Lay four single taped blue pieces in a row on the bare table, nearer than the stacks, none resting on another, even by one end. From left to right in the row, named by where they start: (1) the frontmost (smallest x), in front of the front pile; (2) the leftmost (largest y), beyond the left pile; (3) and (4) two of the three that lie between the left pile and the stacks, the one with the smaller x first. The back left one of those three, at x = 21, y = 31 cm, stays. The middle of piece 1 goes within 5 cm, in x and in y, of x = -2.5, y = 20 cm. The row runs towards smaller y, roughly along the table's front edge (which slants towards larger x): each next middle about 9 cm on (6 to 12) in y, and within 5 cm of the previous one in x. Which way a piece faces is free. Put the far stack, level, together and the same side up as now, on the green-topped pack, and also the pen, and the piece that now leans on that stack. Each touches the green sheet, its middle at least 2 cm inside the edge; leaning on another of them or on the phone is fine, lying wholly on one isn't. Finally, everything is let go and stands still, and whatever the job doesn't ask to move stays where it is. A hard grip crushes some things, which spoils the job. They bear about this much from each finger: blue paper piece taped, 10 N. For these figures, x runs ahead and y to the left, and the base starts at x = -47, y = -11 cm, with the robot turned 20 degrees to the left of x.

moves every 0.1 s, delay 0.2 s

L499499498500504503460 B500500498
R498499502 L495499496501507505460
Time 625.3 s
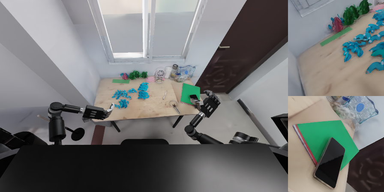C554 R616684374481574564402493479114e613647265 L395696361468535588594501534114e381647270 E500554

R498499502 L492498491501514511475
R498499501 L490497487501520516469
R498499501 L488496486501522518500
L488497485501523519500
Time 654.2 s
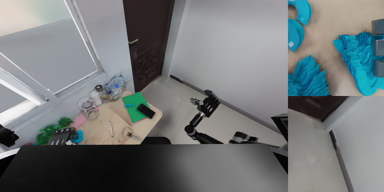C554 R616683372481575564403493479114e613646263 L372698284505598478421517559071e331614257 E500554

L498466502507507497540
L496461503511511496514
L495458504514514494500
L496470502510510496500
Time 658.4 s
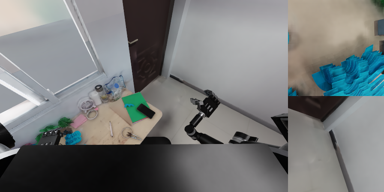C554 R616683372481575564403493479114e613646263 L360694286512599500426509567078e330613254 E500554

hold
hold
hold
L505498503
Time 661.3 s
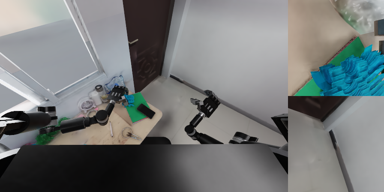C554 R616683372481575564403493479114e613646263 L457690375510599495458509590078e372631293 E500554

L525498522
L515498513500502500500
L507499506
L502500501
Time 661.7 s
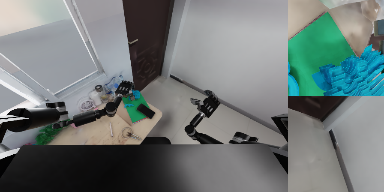C554 R616683372481575564402493479114e613646263 L470689387510599494463509592078e385630299 E500554

hold
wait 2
L500508500
L500517500
L500522500
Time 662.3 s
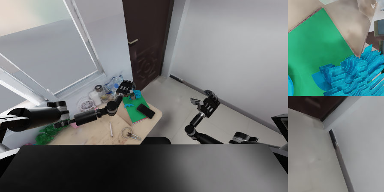C554 R616683372481575564402493479114e613646263 L471690388510599494463509592078e387630299 E500554

L500526500
L500521500
L501513499
L501506500
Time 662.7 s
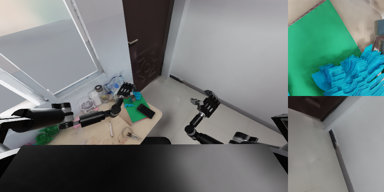C554 R616683372481575564402493479114e613646263 L470700389510599495462509592078e392631298 E500554

hold
L498500502500500500525
L497500505500500500525
L498499504500500500517
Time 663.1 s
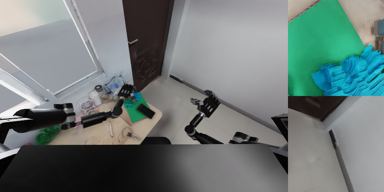C554 R616683372481575564402493479114e613646263 L471701388511599494463509592087e394631297 E500554

L499497503500500500511
hold
hold
hold
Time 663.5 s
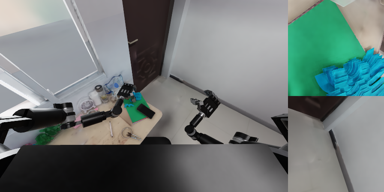C554 R616683372481575564402493479114e613646263 L470701390510599494463509592112e394631298 E500554

hold
L500494500
L500488500
L499476498
L498466496500501500500
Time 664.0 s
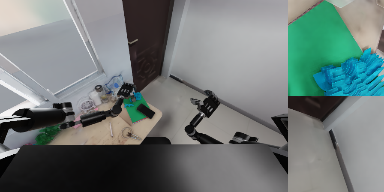C554 R616683372481575564402493479114e613646263 L470698390510599494463509592112e390630299 E500554

L491475484500507499460
L485486471501513500460
L477494456502519502465
L470499446502524502460
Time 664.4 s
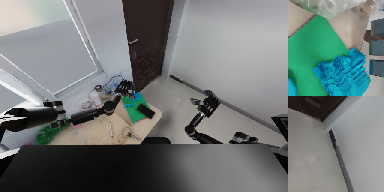C554 R616683372481575564403493479114e613646263 L467687383509599495473507596073e375627299 E500554

L466501440502527503500
L465501438503528504500
L466500439504528504500
L465500440504528504500
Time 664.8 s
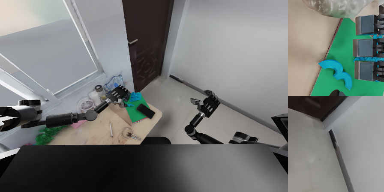C554 R616683372481575564403493479114e613646263 L455686358506600494511505599032e351616296 E500554

L466500438504528504500
L467498440505528503500
L468498441505528502500
L469498441504527502500
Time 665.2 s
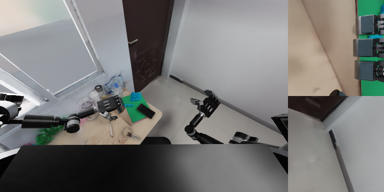C554 R616683372481575564403493479114e613646263 L442685329501600496552503585032e337603296 E500554

L475498449503523502500
L479499459503519502500
L486499473502513501500
L492500485501508500500
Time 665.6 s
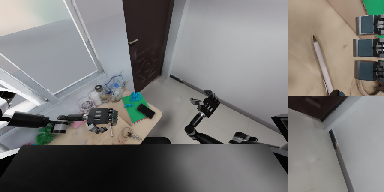C554 R616683372481575564403493479114e613646263 L431684307497600501578502562032e332595296 E500554

L496500493500503500500
L499500498e502497506
Le503497506
hold
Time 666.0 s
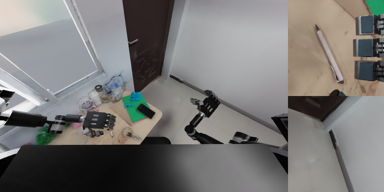C554 R616683372481575564403493479114e613646263 L428684302496600501582503557032e332593297 E500554

hold
hold
hold
hold
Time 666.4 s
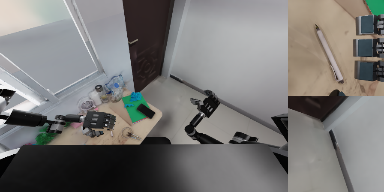C554 R616683372481575564403493479114e613646263 L428684303497600501582502557032e333593299 E500554

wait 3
L501504505500502500500
L501508511500503500500
L503516523501506500500
L505523532500509500500e539518531
L506526529501509500500e544520530
